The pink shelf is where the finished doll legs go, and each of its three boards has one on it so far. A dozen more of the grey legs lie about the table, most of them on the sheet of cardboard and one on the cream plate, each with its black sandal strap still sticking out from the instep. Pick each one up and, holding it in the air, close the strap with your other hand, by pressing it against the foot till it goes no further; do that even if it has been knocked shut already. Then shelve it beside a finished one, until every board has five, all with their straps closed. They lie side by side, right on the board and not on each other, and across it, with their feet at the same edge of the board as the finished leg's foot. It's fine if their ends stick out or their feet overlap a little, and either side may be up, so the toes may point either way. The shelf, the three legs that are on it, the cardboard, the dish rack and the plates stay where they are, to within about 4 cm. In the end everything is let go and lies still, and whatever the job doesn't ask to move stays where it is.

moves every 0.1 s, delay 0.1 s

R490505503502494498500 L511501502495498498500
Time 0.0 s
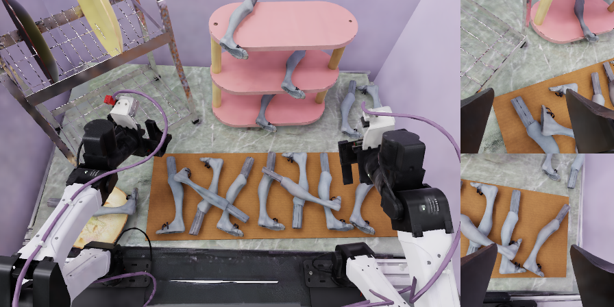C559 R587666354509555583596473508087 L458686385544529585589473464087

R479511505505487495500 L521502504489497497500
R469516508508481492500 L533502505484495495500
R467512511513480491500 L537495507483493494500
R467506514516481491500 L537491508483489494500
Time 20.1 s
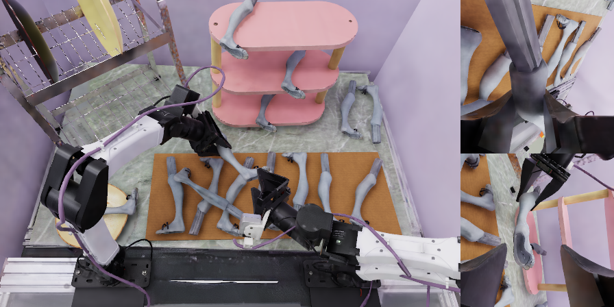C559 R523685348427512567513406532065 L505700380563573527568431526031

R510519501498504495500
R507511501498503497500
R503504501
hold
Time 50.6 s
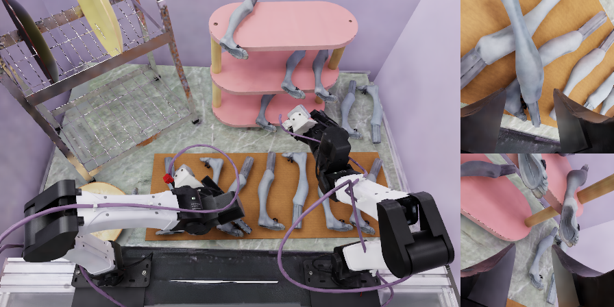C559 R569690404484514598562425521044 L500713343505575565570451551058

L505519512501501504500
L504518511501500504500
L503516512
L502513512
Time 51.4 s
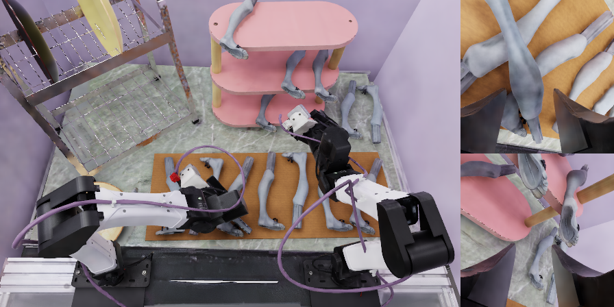C559 R569690404484514598562425520044 L502719347505574567573452549058

L500512508
L500512508
L500511506
L500509505
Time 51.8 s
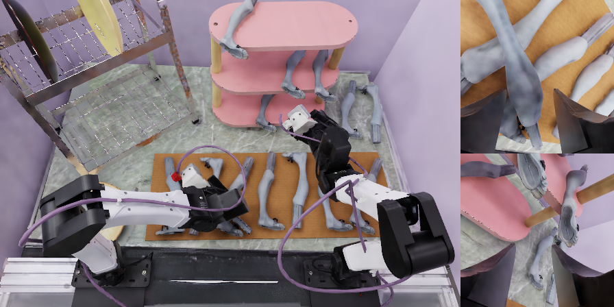C559 R569690404484514598562424520044 L503721348504574567573451549058

L499508503
L499507503
L498507503
L498507503
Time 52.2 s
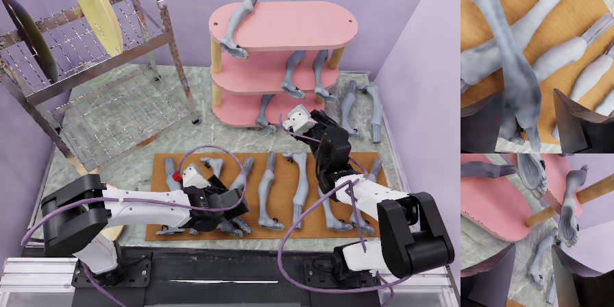C559 R569690404484514598562424520044 L503721349505574567573451549058

L498506502
L499504501
hold
hold
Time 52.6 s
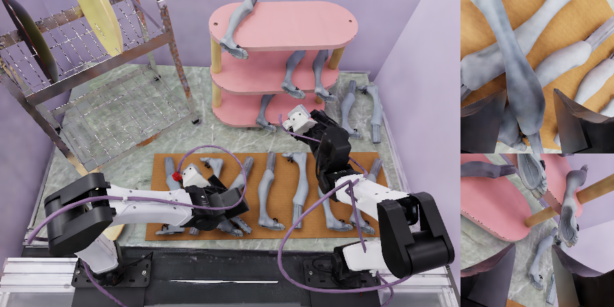C559 R569690404484514598562424520044 L503723350503574567573453550058

hold
hold
R500500500500500500522 L500501499499501500460
R500500500500500500522 L500501499499501500460
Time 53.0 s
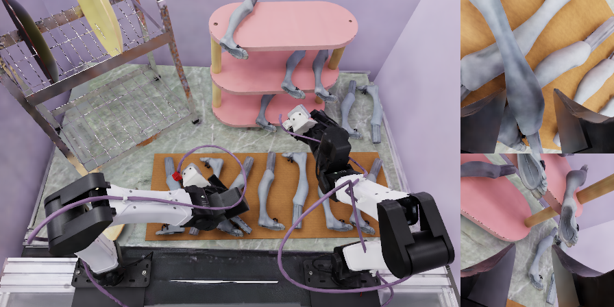C559 R569690404484514598562424520047 L503723350503574567573452550052

R500500500500500500515 L501501499499500500460
L501500499500500499469
L501500499500500499469
L501500499500500499469
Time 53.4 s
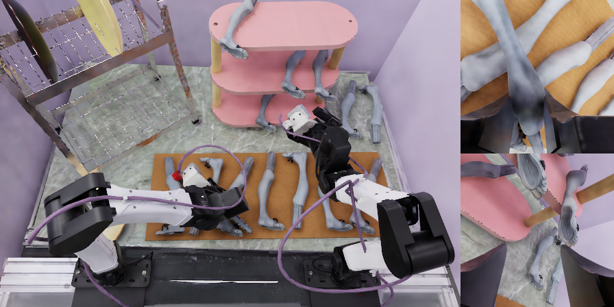C559 R569690404484514598562424520065 L502723350503574567573453549031

hold
R494500497501496499500 L501487499
R487500494501491498500 L501475499
R476500488503484497500 L499460499500503502490
R467503482503478496500 L498445501502506503490
R470508483502480495500 L498448502503506502490
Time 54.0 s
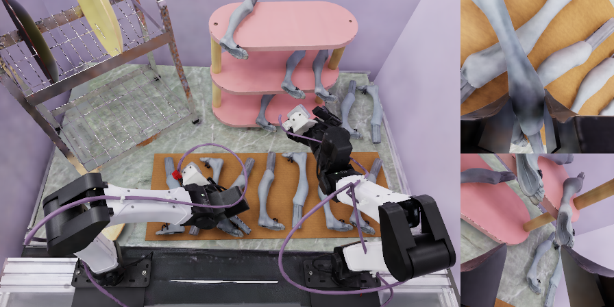C559 R566687403480510597561424521065 L502720349502576565575455549031

R468515480500479494500 L492456504505511507490
R468518479499479494500 L485467504505515513490
R467519476499478494500 L482472506506519517490
R468518475499478494500 L484470507508521516490
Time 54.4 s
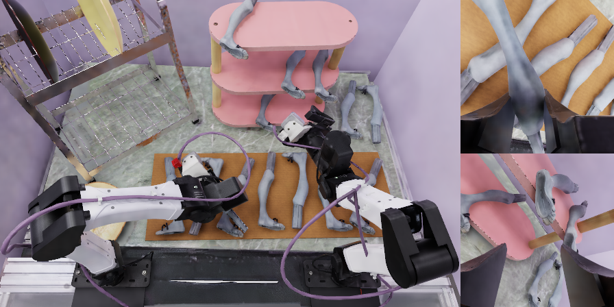C559 R558685400463507593554421527065 L500711349504575566582459540031

R470517476500479494500 L485469508509523516490
R470518476500480494500 L485472508509523516490
R470519476500480494500 L484476508509523517490
R471520475499480494500 L484480507509523518490
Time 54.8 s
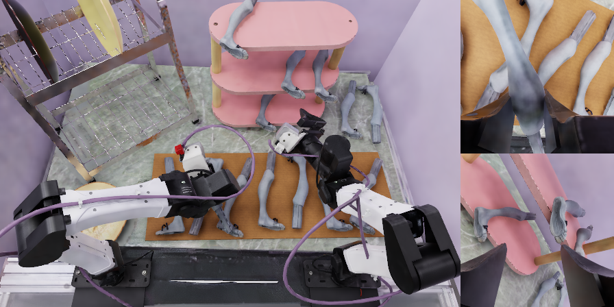C559 R550685395448505585547418533065 L495705351507572569594471520031

R472519474500480494500 L485482507509524517490
R473519474500480494500 L486482507509524517490
R473520473500480494500 L486482508509524516490
R474521473499480494500 L488481509509524515490
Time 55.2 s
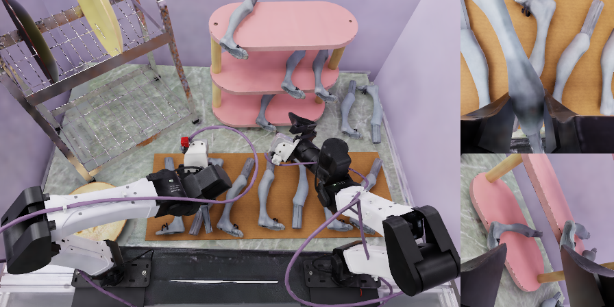C559 R543685391436505576538415537065 L490703352510570570599489497031

R474521472499480494500 L488482509509524515490
R475521472499480494500 L489483509510524515490
R475522471499480494500 L490484509510524515490
R476523471499480494500 L490484509511524515490
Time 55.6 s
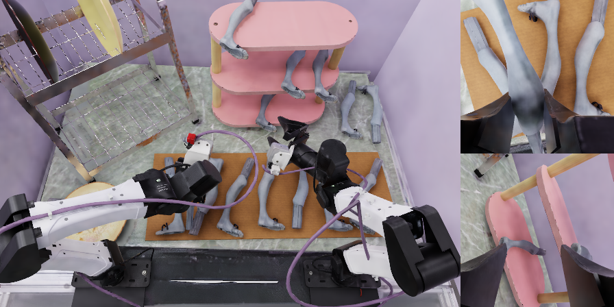C559 R536684387424504565529413540065 L485702353514569571597506475031

R477524471499480494500 L491484510511524514490
R477524471499481494500 L491484510511524514490
R477525470498481494500 L492484510511524514490
R477527470498481494500 L492484510511524514490
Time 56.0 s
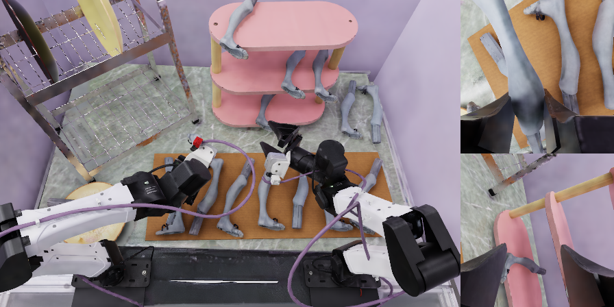C559 R530684381415504553521410539065 L479701354518568571586524455031

R479528471497481494500 L493485510512524513490
R480528472497481494500 L493486510512524513490
R480528472497481494500 L494486510512524513490
R479526472497481494500 L495486511512524513490
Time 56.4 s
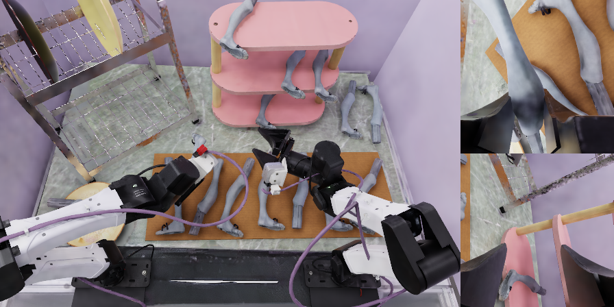C559 R524684376408505540512409539065 L475701356523567570569539439031

R479525472498481495500 L496486511513524513490
R479523473498482495500 L496486511513524513490
R480521474498482495500 L497486510513524513490
R480518475499482496500 L497486511514524513490
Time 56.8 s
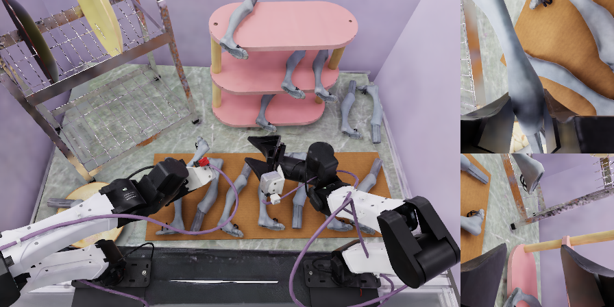C559 R518687370404507526504408538065 L470702357527567569547553429031

R480516476499483496500 L497487511514524513490
R480517476499483496500 L497487511514525513490
R480517476499483496500 L499486511514525513490
R481518476498484496500 L500486511514525512490
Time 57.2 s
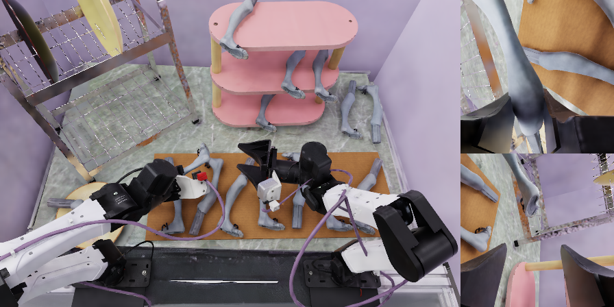C559 R512688365401507513498406535065 L466703358531567567522564426031

R487518482497488496500 L504485509512519508490
R488518483497489496500 L505485509512518507490
R488518485496490496500 L506485509512517506490
R487518485496490496500 L504486509511516506490
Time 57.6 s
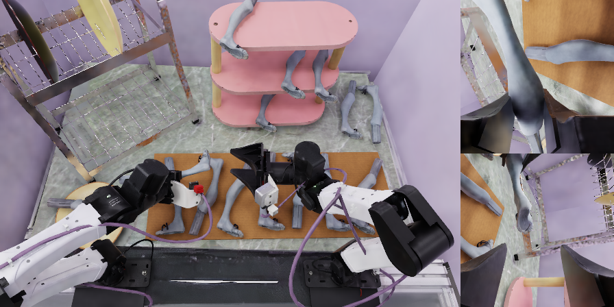C559 R508688361400507503494405532065 L464704360534568565500570428031

R491519487495492496500 L505485508510512503490
R493518489495494496500 L507484508510511501490
R492517490495495496500 L507485507509510501490
R490517490496495496500 L506485508509510501490
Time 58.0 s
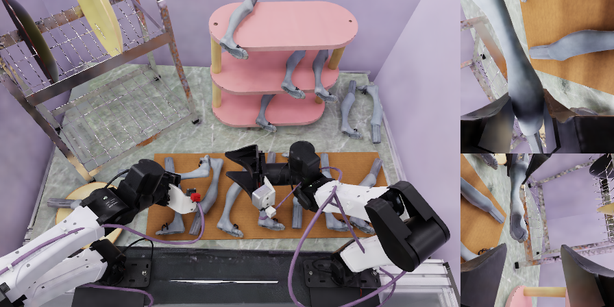C559 R505688359400508499492405531065 L463704360536568564486572432031

R490517491496496496500 L506484509510510502490
R491518494496497496500 L506485508509510502490
R494517496496498496500 L506485507508508500490
R497516498496498497500 L507484507507506498490
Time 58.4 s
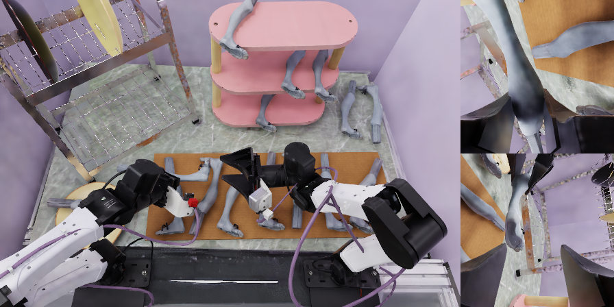C559 R502689357400508495490405531065 L462704361537568563477573436031

R499514498496499497500 L507484506507504496490
R500514498496499497500 L508485505506503495490
R500515498496499497500 L508485505506502495490
R500515498496499497500 L507484506506502495490
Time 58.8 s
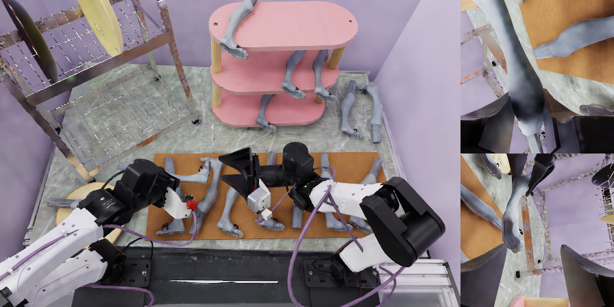C559 R502689357401508494490405531065 L462704361538568563474573437031

R500514498496499497500 L507485506505501495490
R500510498497499497500 L505488504504501496490
R501506498 L503492503502500498490
R501505497 L502494502
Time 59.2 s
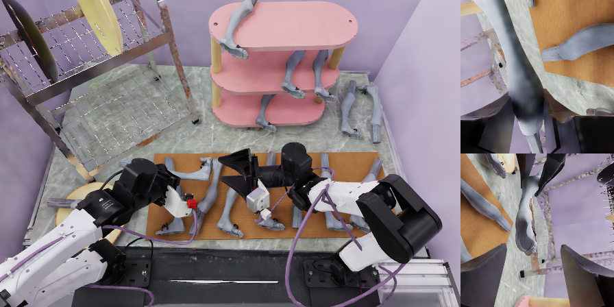C559 R501692357401510494489406533065 L463702362541564565475576440031

R501504498 L501496502
R500503498 L501496501
R500501498 L501496501
L501496501
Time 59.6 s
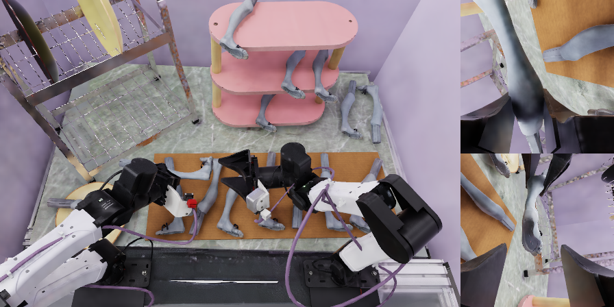C559 R502693357401511494487407534065 L464701362541564565476577441031

L500497501
hold
L498501500
L499502500
